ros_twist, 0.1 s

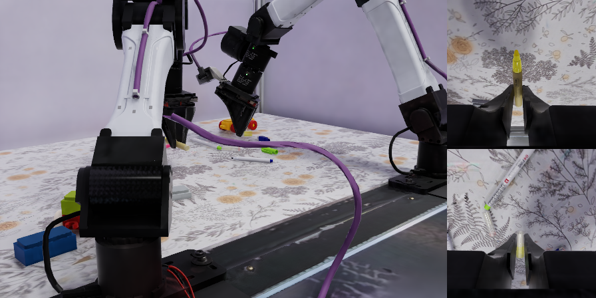R 433 -214 40, 30 32 -90, 62 -78 -7, 12. L 361 11 60, 6 1 -100, -9 -100 -2, 10. Camera -381 498 258, 75 -62 -24, -63 -77 0

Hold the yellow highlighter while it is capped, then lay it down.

right_twist: {linear: {x: -0.139, y: 0.207, z: 0.022}, angular: {x: 0.44, y: 0.07, z: -0.93}}
right_gripper: {position: 0.000}
left_twist: {linear: {x: -0.160, y: 0.053, z: 0.031}, angular: {x: -0.67, y: 0.32, z: -0.42}}
left_gripper: {position: 0.000}
